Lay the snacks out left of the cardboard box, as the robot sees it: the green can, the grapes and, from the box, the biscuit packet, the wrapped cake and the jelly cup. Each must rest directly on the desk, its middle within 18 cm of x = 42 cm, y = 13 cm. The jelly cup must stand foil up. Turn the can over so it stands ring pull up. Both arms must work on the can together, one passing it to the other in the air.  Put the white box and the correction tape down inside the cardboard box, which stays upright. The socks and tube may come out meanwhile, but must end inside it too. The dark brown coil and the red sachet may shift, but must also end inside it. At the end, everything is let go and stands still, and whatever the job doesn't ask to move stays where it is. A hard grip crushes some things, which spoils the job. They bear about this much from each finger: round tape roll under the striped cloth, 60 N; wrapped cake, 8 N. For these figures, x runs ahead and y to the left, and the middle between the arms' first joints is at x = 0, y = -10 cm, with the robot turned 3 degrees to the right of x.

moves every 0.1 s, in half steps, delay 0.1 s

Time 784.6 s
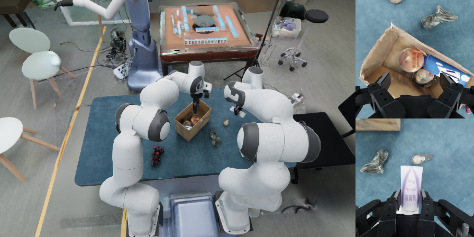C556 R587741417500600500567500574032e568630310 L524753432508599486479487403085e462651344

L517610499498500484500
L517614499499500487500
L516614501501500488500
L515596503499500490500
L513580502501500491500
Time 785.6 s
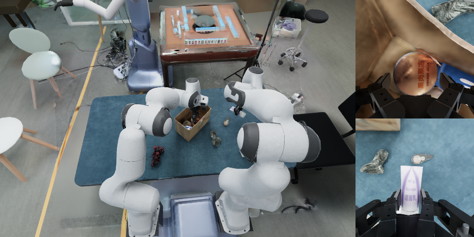C556 R587741417500600500568500574032e568630310 L525781431512598483479486403085e463661353

L508506506503502495500
L507506500503502495500
L506506494503502495500
L505506489
L503506485
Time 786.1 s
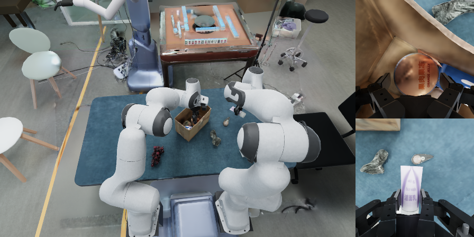C556 R587741417500600500568500574032e568630310 L526782431512598484478487403085e463661353

L502504487
L499500490
L501504491
L503510492
L504518493
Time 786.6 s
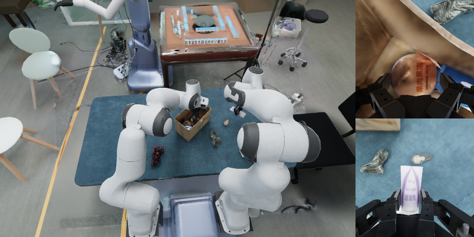C556 R587741417500600500568500574032e568630310 L526783430512598484478487403085e464661353

L506524492
L506520494
L507516497
L506512499
L503510499
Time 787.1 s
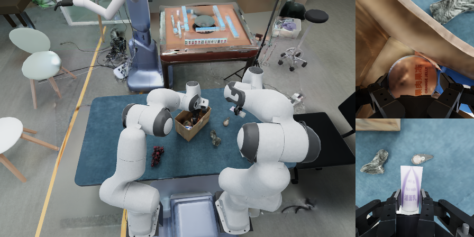C556 R587741417500600500567500574032e568630310 L526785429513598484478487403085e464661353

L503508499502498497475
L503508499502498497475
L503506499501500496478
L501506498501500498483
L501506498501500498483
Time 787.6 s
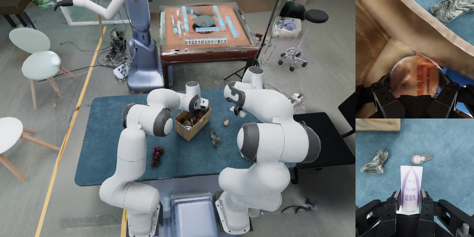C556 R587741417500600500567500574032e568630310 L526785429514598485478488403077e464661353

L501506498501500498483
L501506498
L501506498
L501506498
L501506498
L501506498
L501506498
L501506498
L501506498
L501506498
L496488499
L492472502
L488434504
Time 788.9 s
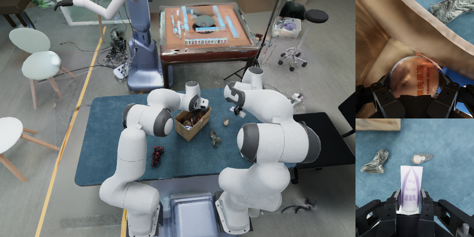C556 R587741417500600500568500574031e568630310 L526785429514598484478488403077e464660352

L483398503
L483354503
L483320496
L475304491
L468300486
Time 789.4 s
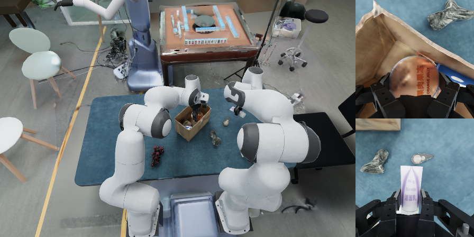C556 R587741417500600500568500574031e568630310 L526766431515598486478490403077e462653346

L444316475
L422332465
L390366453
L363396438
L342432427
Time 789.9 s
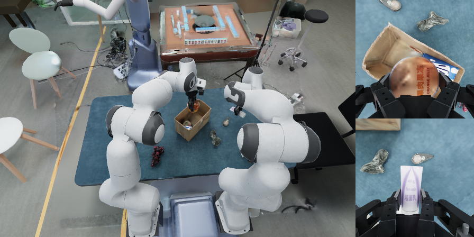C556 R587741417500600500568500574031e568630310 L514739429515598486478490403077e456642333

L332458417
L329472410
L331480407
L336482408
L341482411
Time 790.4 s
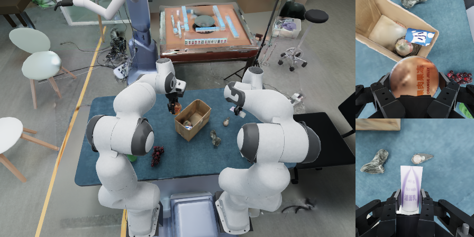C556 R587741417500600500568500574031e568630310 L483736418514598485478488403077e449634318

L343490415
L346498417
L355522423
L361542427
L379572436
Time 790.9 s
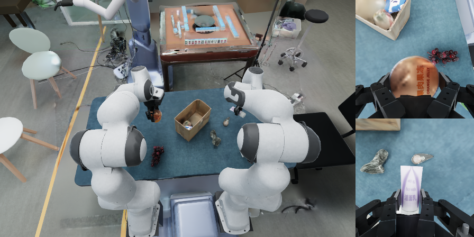C556 R587741417500600500568500574031e568630310 L455740406515598484478488403077e444630308

L392594443
L418616453
L437632465
L460648481
L474656492
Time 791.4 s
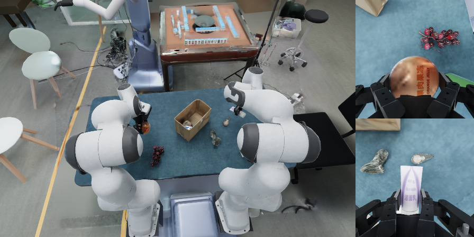C556 R587741417500600500568500574031e568630310 L439761398515598486479490403077e442631311

L487642501
L494624506
L496592509
L499566512
L502532516
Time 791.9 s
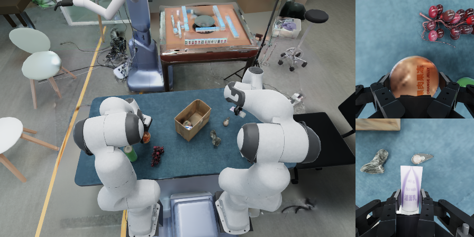C556 R587741417500600500568500574031e568630310 L437785395513598485478488403077e440636325

L502510518
L504500519
L505500518
L503500517
L503500517
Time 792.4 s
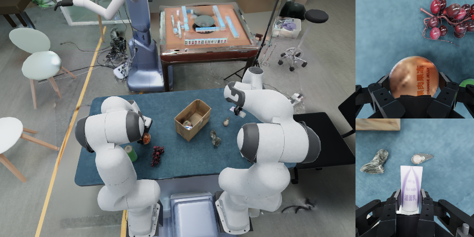C556 R587741417500600500568500574031e568630310 L437786396513598485478488403076e439638328

L503500514499500497514
L501500510498500499509
L499500504498500499509
hold
L500500493
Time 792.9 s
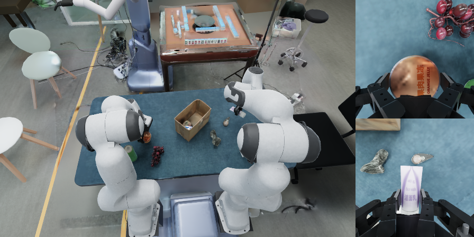C556 R587741417500600500568500574031e568630310 L437786399514598486478489403085e439638329

L501500491
L500500493
L501500496
hold
hold
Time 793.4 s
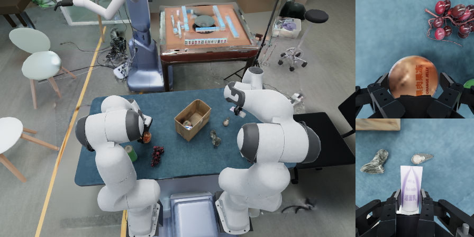C556 R587741417500600500568500574031e568630310 L437786398515598485478488403085e439638328

hold
L496478502
L494458506
L493424507
L491392506
L513364509502504504500
L536348512504510508500
L584368522506518513500
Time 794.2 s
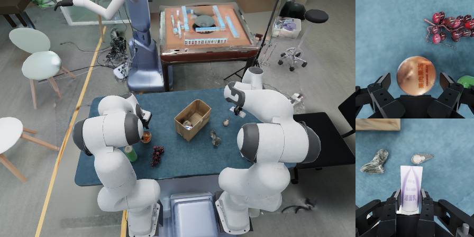C556 R587741417500600500568500574031e568630310 L439772401517597484476488404085e441635323

L627394534505526518500
L660426541504532519491
L673448547504534519491
L670458555503534521492
L663464562503534521500
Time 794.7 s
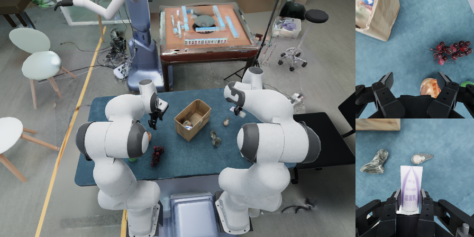C556 R587741417500600500568500574031e568630310 L469756408507599485457489410076e447633317

L660470570503534521500
L661474576504532519500
L648478574502530518500
L635480571503526517500
L602486560504520515500
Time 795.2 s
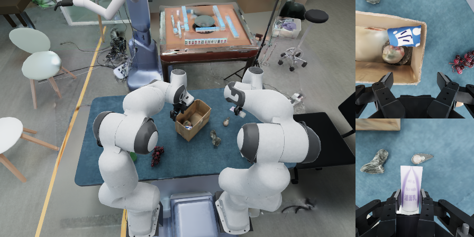C556 R587741417500600500568500574031e568630310 L500749417496599486438486422076e454637326

L572490550504514515500
L536496536504506512500
L512498525505500511500
L499498519505498511500
L494498513505498511500
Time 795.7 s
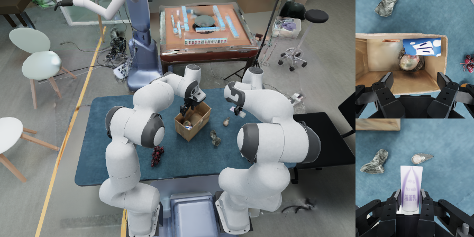C556 R587741417500600500568500574031e568630310 L509748422494599486433485427076e458642333

L493496510505498511500
L496496509506498509500
L500498507504498508500
L502500504504498505500
hold
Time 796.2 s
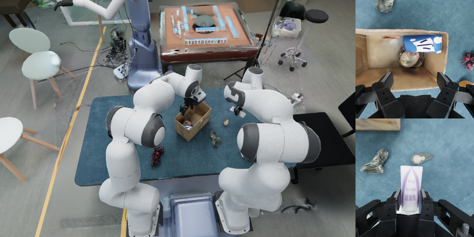C556 R587741417500600500568500574031e568630310 L509748423490599488435484426076e458642334

hold
hold
L496500502
hold
hold
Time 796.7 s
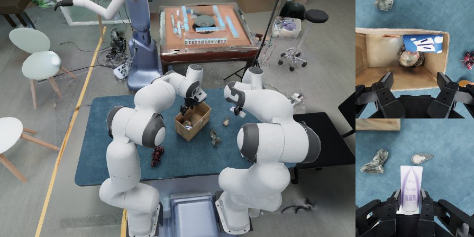C556 R587741417500600500568500574031e568630310 L508748423489599488435484425076e459643334

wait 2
L502520497497500501500
L503540495496498502500
L502574497
L501602498
L502626501
L500638500
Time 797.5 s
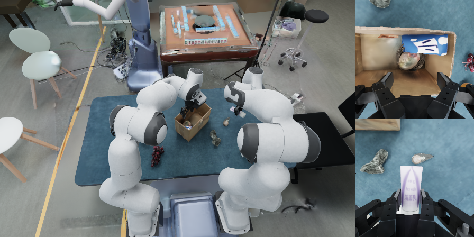C556 R587741417500600500568500574031e568630310 L509759423488598486436481426076e460646339

L498632496
L496622492
L494598491
L492578490
L492554490
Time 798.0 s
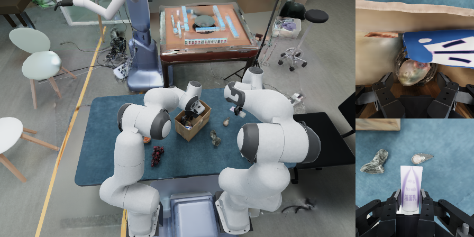C556 R587741417500600500568500574031e568630310 L508782423488598485436480426076e463654347

L492538490
L493520493
L494508494
L496502495
L496500495
